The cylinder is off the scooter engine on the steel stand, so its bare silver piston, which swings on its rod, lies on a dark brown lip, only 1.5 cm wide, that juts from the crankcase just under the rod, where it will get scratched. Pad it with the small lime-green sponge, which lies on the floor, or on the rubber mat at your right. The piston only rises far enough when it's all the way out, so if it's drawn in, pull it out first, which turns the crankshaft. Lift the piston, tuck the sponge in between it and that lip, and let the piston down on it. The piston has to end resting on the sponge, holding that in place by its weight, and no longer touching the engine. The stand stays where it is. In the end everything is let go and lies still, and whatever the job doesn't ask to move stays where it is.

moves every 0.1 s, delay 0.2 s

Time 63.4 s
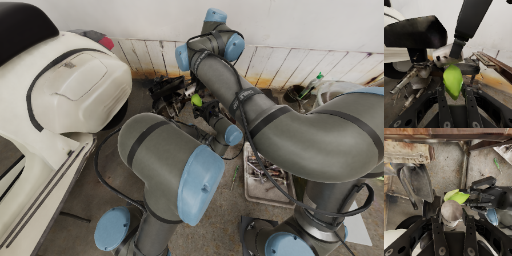C560 R495628381474596489536499407054 L499646375454528585587496548041

R500497500 L496498507
R500497500 L497499506
R500497500 L497499506
R500497500 L497499505
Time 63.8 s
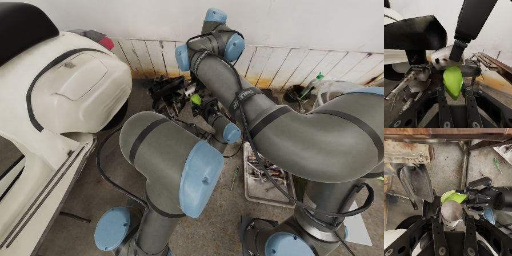C560 R495628381474596489536499407054 L498646378454527585587496548041

R500497500 L497499505
R500497500 L498499505
R500497500 L498499504
R500497500 L498499504
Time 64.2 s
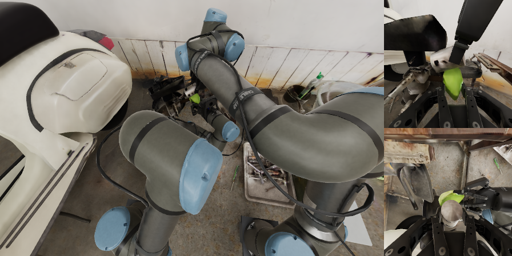C560 R495628381474596489536499407054 L497645379454527585587496548041

R500497500 L499500502
R500497500 L498500502
R500497500 L498500502
R500497500 L498500502
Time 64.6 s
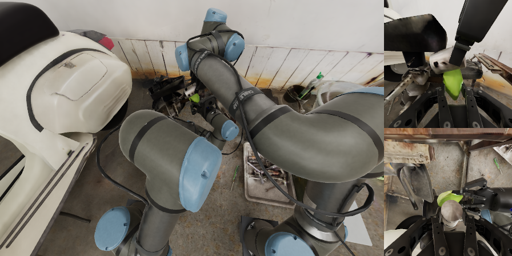C560 R495628381474596489536499407054 L496645380454527585587496548041

R500497500 L498501502
R500497500 L498501502
R500497500 L497501502
R500497500 L497501502
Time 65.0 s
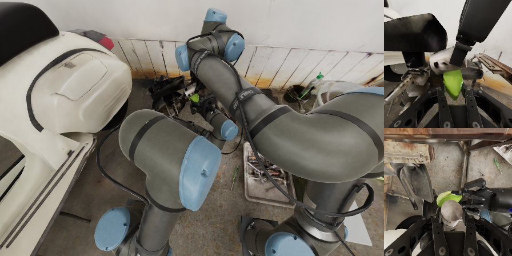C560 R495628381474596489536499407054 L496645381454527585587496548041

R500497500 L497501502
R500497500 L497501502
R500497500 L497501501
R500497500 L498501501
